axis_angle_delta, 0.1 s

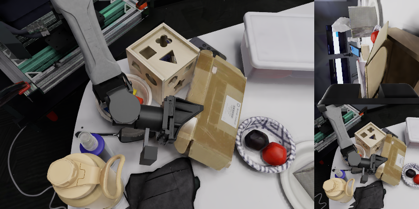R 483 8 114, 78 60 -18, -18 -6 -98, 3. Camera 563 -229 582, -30 34 -89, 75 67 0

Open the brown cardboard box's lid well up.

position: 0.0 0.1 0.6; rotation: 0.02 -0.73 0.68 1.2; gripper: 0.1
